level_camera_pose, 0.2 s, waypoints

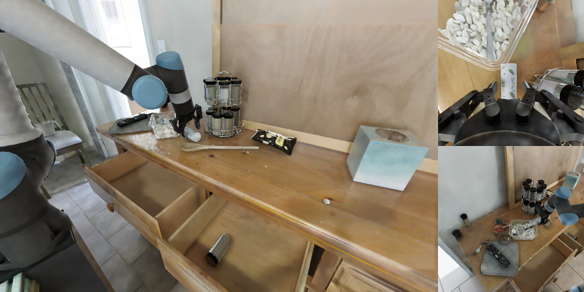R -124 296 686, 10 94 31, 72 -28 63, 61. Camera 337, -1 48 88, 100 2 0
R469574421510594531572472563061

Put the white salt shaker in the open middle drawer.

R469577422509595531573472563061
